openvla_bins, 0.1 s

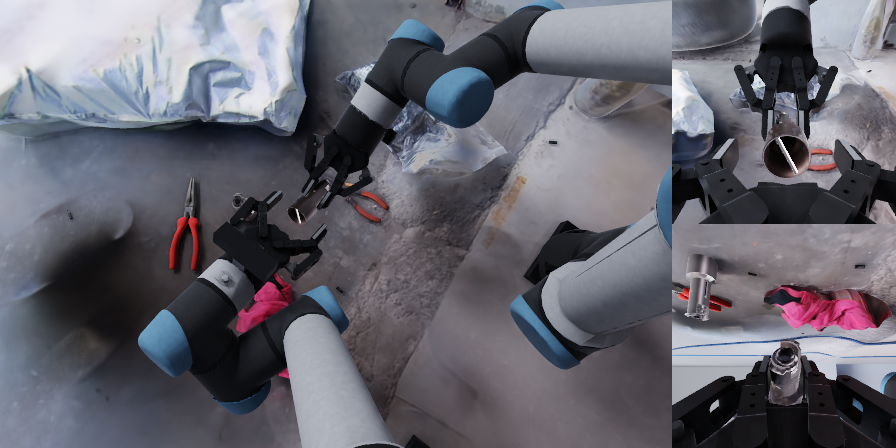R -31 -51 703, -55 78 31, 79 60 -11, 24. L -59 -19 679, 55 -62 55, 79 60 -11, 85. Camera 860, 0 -17 -98

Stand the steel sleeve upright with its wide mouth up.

128 128 128 128 128 128 1 128 128 127 129 128 128 135
